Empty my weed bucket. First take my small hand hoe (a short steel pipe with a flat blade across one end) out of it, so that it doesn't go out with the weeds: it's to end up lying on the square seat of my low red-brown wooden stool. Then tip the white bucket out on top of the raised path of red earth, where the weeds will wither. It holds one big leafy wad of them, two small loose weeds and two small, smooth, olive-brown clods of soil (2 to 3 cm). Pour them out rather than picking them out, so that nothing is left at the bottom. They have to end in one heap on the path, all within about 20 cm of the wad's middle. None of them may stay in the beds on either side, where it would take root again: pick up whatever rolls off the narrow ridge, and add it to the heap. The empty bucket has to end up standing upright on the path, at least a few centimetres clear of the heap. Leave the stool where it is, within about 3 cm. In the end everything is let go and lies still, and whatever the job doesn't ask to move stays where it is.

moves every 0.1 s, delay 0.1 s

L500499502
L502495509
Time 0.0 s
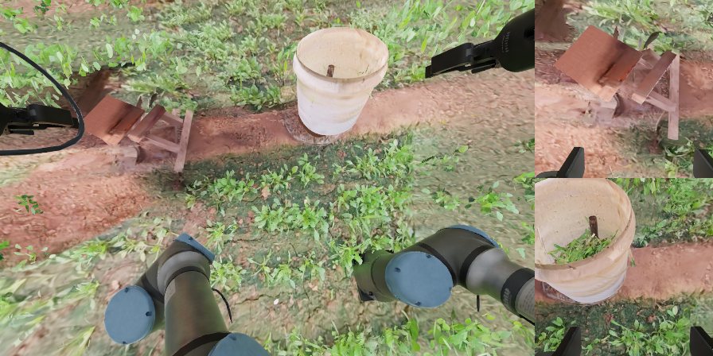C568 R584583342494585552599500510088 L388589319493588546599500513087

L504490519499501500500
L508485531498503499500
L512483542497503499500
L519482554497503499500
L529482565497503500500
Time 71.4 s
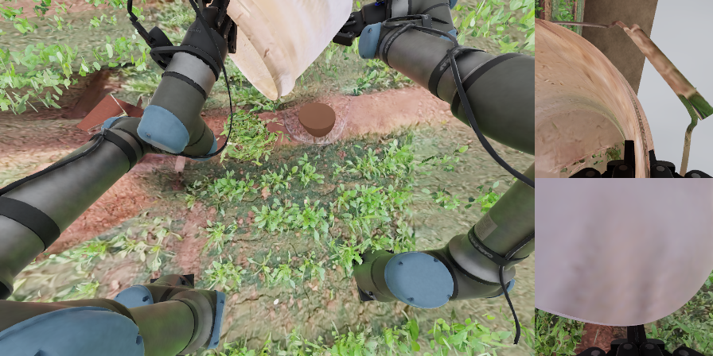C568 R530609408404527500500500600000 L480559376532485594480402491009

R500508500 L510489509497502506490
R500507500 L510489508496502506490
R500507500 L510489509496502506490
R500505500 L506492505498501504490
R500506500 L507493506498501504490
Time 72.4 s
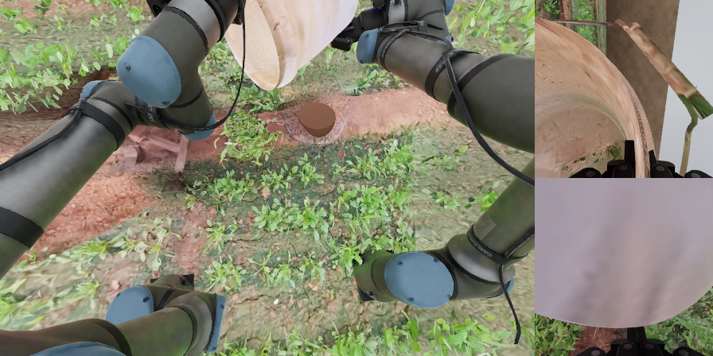C568 R530613408404527500500500600000 L488552384537501593497400502009

R500506499 L511494510496502505490
R500507499 L511494511496502506490
R500506500 L512495510496501506490
R500506500 L512495510496501506490
R500505500 L509493508496501505490
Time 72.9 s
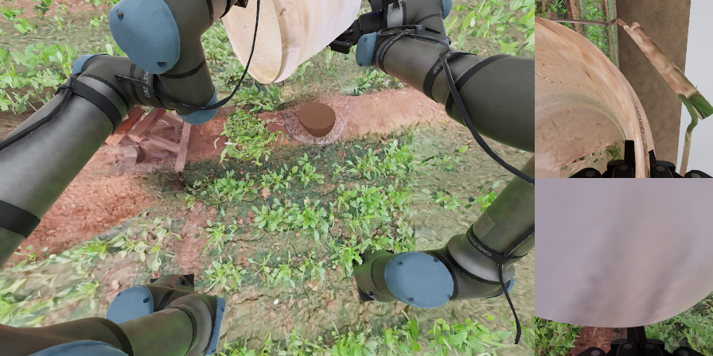C568 R530615408404527500500501600000 L492548388538509592506400507009

R500505500 L506490506496501505490
R500505500 L504489504497501505490
R500505500 L504487503498501505491
R500505500 L502490501499501503491
R500505500 L500489499
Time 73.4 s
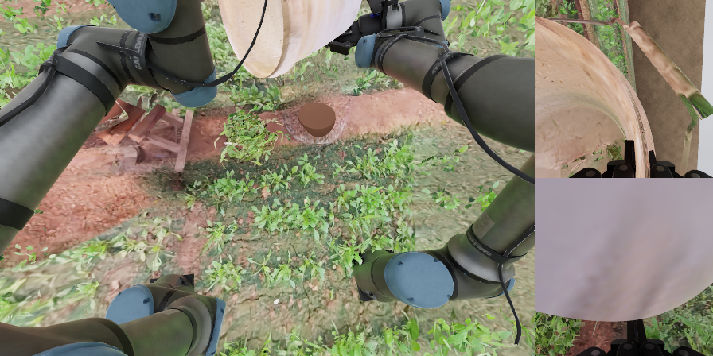C568 R530616408404527500500500600000 L495545390539518590514402513009

R500504500 L498490497500500501490
R500503500 L496487497
L496489497500500502490
L496490498
L497490497
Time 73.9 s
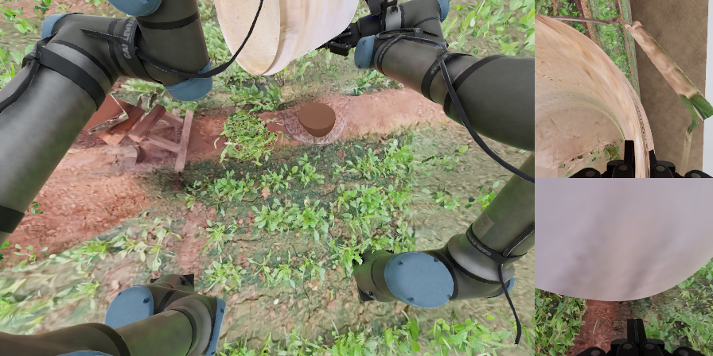C568 R530617408404527499500501600000 L494542390539520590516402514009

L497490498
L497490498500500501490
L497492498
L497492498
L498493498
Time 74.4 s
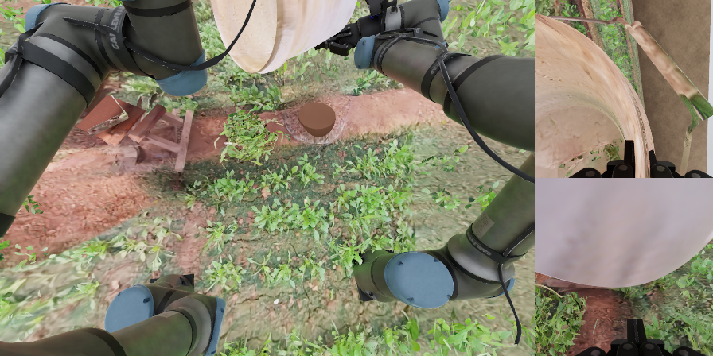C568 R530617408404527499500501600000 L493539389539521590518403515009

L498493499
L498493498
L498493498500500501490
L498494498
L498493499
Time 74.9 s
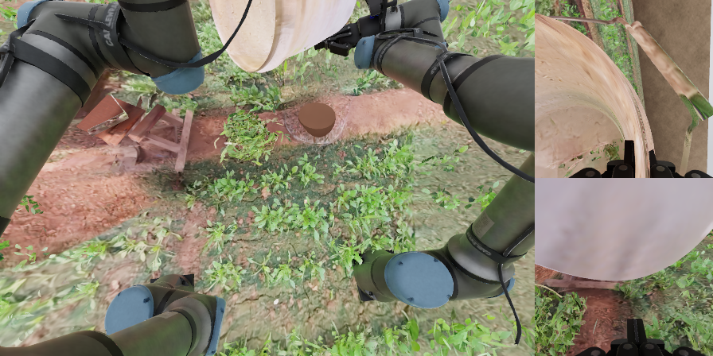C568 R530617408404527499500501600001 L493538388539522590518403516009

L498493499
L498493498
L498494498
L498493498
L498494499
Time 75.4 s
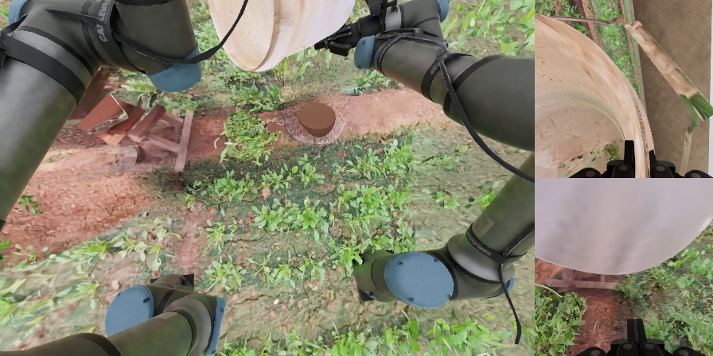C568 R530617408404527499500501600001 L492537388539522590519403516009

L498493499
L498494499
L499495499
L499496499
L499496499
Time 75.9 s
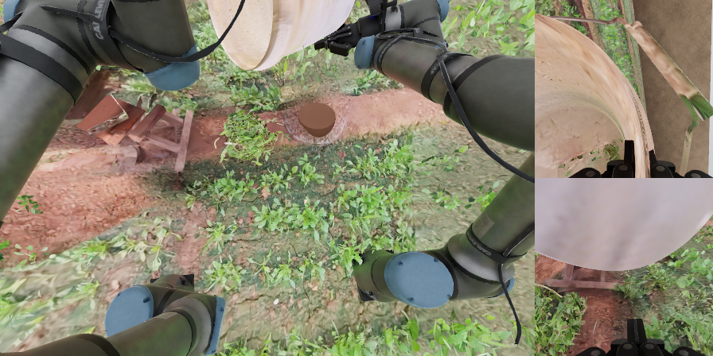C568 R530617408404527499500501600000 L492536388539522590519403516009

L500496499
L500497499
hold
hold
hold
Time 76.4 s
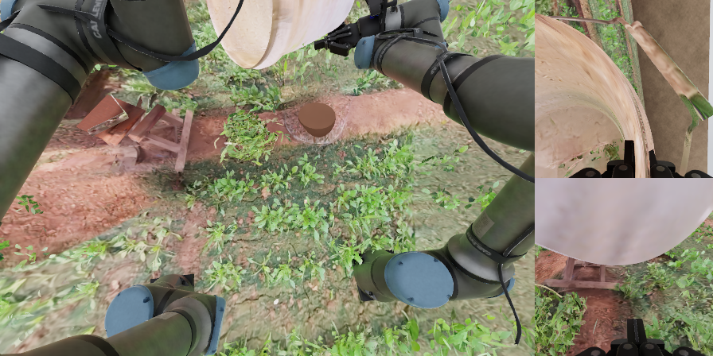C568 R530617408404527499500501600000 L492535388539521590519403515009

hold
R514499500500503500500
R550497500500509499500
R598495496501517499500
R637492486501523498500
R655493470500527498500
R601494476500518499500
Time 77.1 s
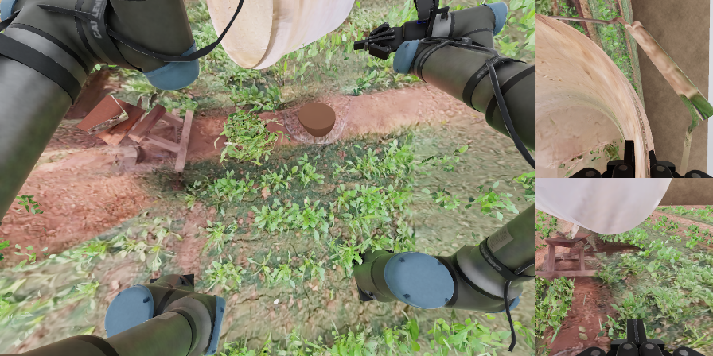C568 R567616405406529521522501598001 L492535388539521590519403515009

R594496467500518499500
R592497459500519499500
R607497447500523498500
R565498462500515499500
R529498482500506499500
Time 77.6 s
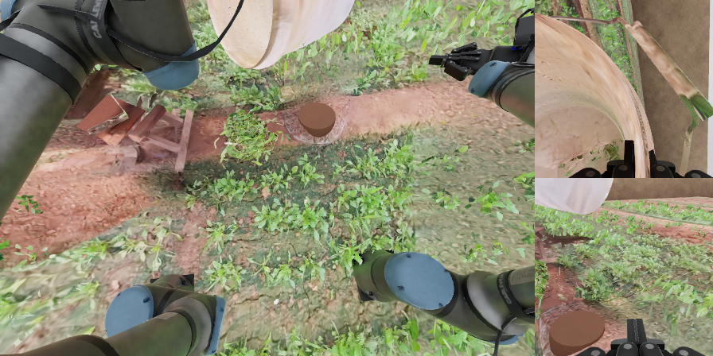C568 R613615386418531549551500586001 L492535388539521590519403515009

R507498495
R500498500
R500498500
hold
hold
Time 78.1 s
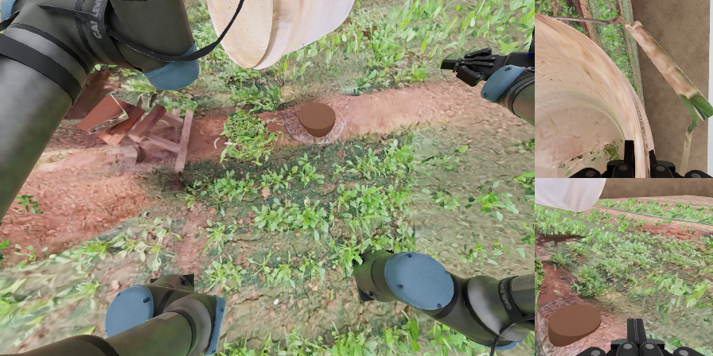C568 R617615384420531551554500584001 L492535388539521590519403515009

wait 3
L502502501499500502490
L507506504499501505490
L515511508499503509490
L524518512498506513490
L533525514498508517490
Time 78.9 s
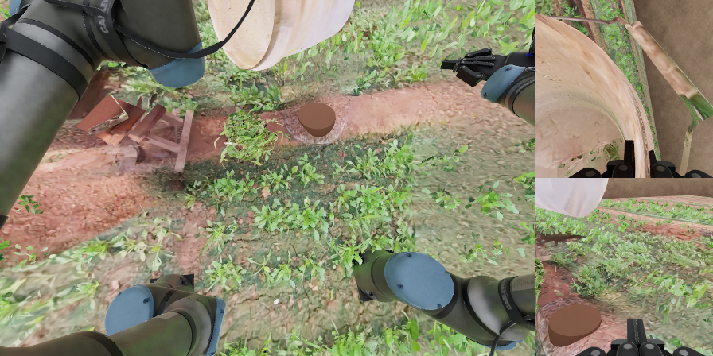C568 R617615384420531551554500584001 L495538389539525589526405516009

L541532514497510521490
L548538514498512524490
L554542512497515526490
L559547509498517528490
L563551504498519530490
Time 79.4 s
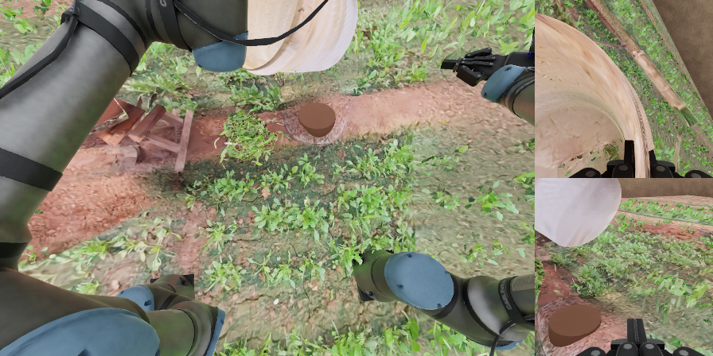C568 R617615384420531551554500584001 L516554394543543580560421510009

L565555499499521531490
L567557494499524531490
L566558489499525531491
L564558484499526530491
L560556479499526529491
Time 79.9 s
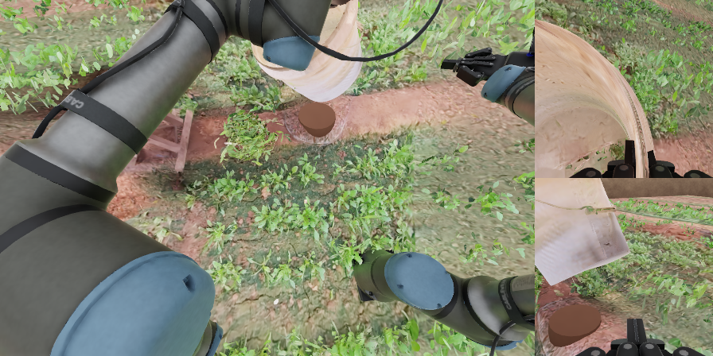C568 R617615384420531551554500584001 L546579392542565563590459483009

L556555476499526526491
L551551475500525524491
L544546476500523521491
L537539477500521519491
L529533480499517515491
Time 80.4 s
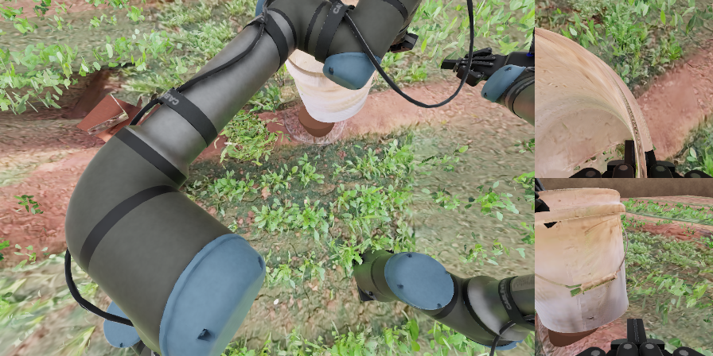C568 R617615384420531551554500584001 L570602380535580548585494447009

L521525484499513511491
L512516491499507507491
L505508496500503503491
L501503500
hold
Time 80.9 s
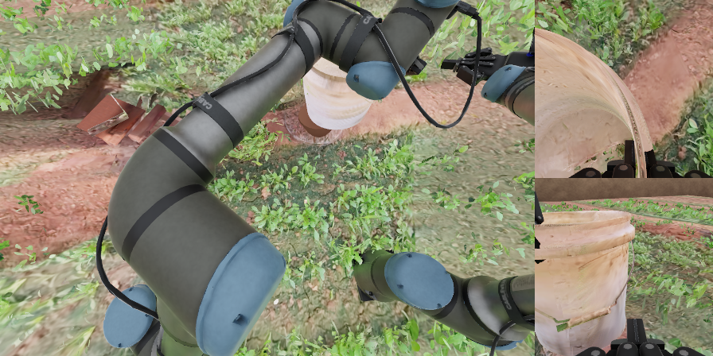C568 R617615384420531551554500584001 L577610375531585542576504435009

hold
hold
L499501501499501501490
L499503502498501502490
L500509504495501504490
L499514505493500505490
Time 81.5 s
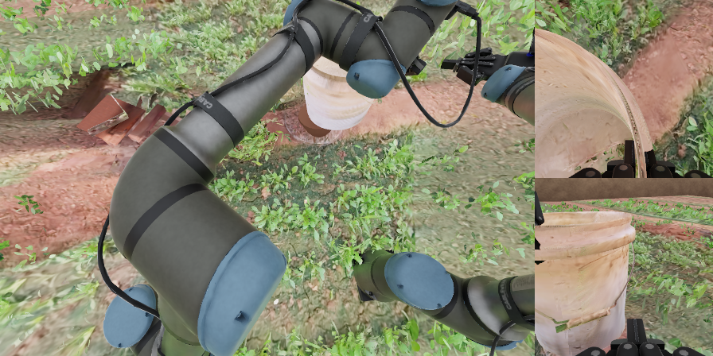C568 R617615384420531551554500584001 L577610375530586541575504435009

L499516505492501505490
L499515504493501504490
L500514503496501503490
L500513502
L499510501
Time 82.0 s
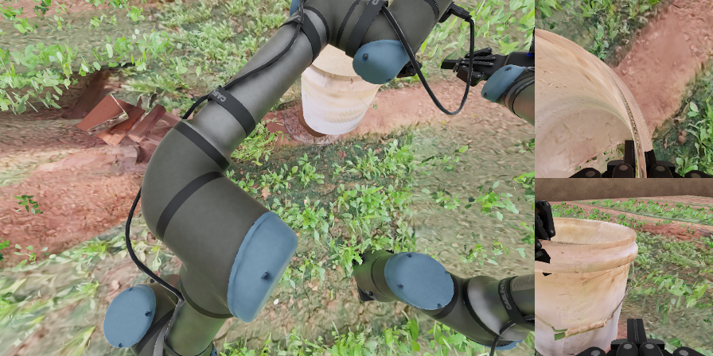C568 R617615384420531551554500584001 L577616376525591532575503433009

L500509501
L499506501499500501540
L500504501499500500540
L499503500499500500540
L499505500499500500529
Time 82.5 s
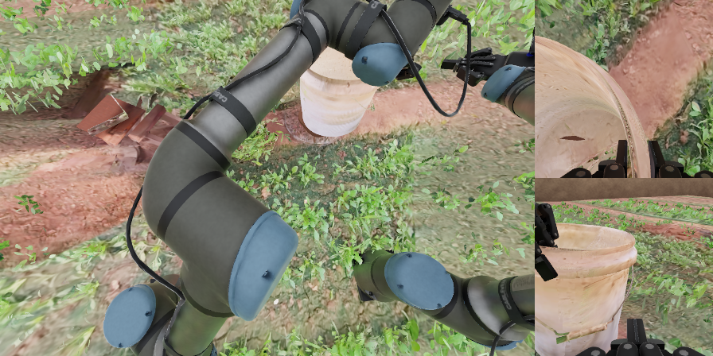C568 R617615384420531551554500584001 L577617377525591532574503433026

L499504500500499501517
L499503500500499501506
L500503500
L500503499
L500502500
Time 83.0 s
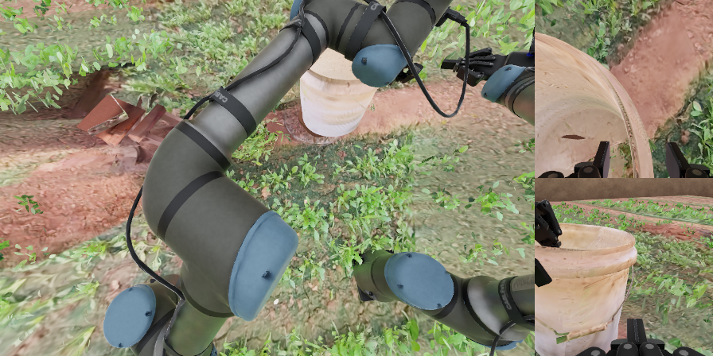C568 R617615384420531551554500584001 L577618377525591532575503434050

hold
hold
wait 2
L500494501
L500489501
L499476503
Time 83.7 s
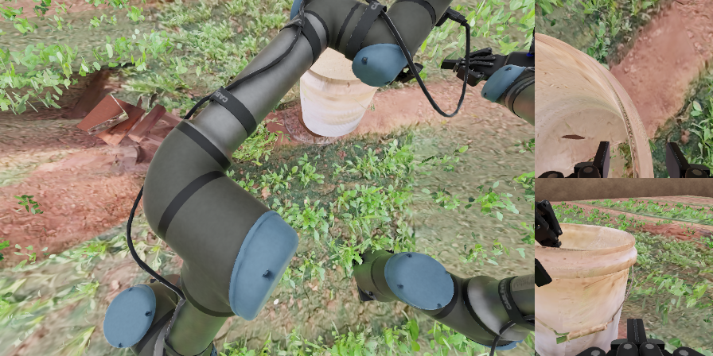C568 R617615384420531551554500584001 L577617377525591532575503434050

L498468504
L493457503502500498507
L489455501504501496507
L481449496506501493519
L477446492508500492513
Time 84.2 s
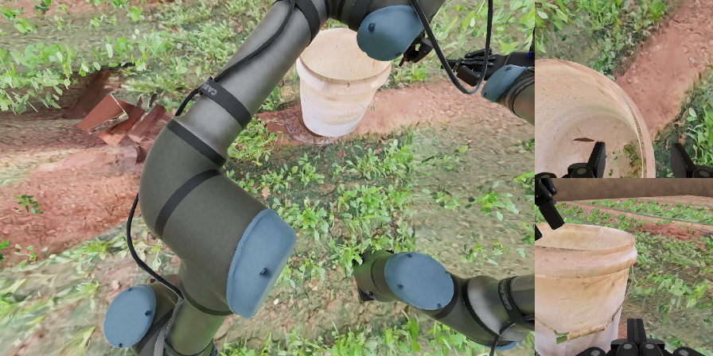C568 R617615384420531551554500584001 L575600378528589535575503434057

L474447489509500491525
L476449490510500491513
L481461493507500493517
L486472494505500495505
L493488497502500498505
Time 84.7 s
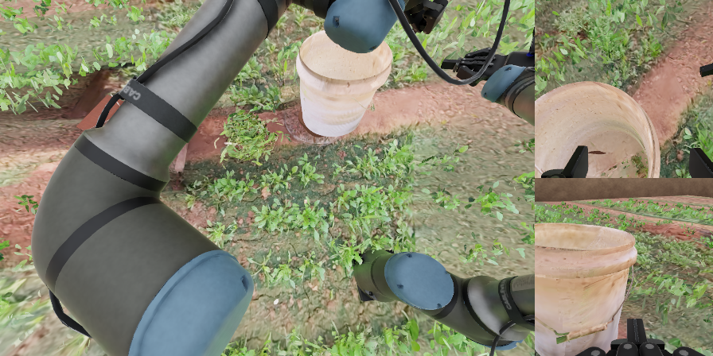C568 R617615384420531551554500584001 L565579374539580546575502434085

L497494498
hold
hold
hold
hold
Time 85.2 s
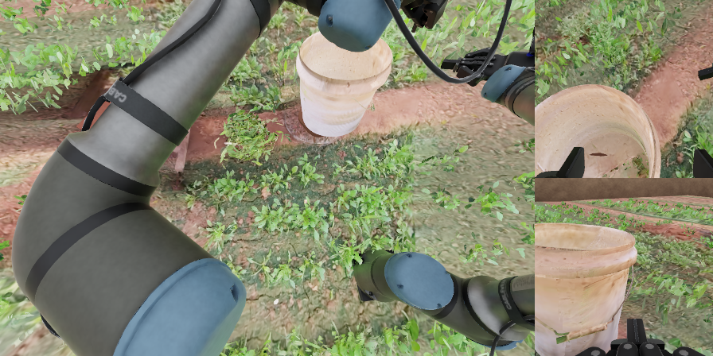C568 R617615384420531551554500584001 L564576373540579547575502434087

L493503501499499500500
L474511505497495501500
L447522509495489502500
L421531510493484503500
L402539505491480504500
L391546497489478504500
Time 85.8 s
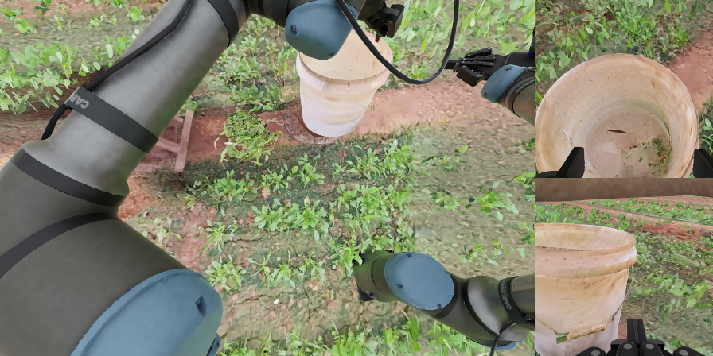C568 R617615384420531551554500584001 L548584376532583546582500443087

L387551487489476504500
L389554478489476504500
L399551471490478504500
L415546468492481503500
L436536471494485502500
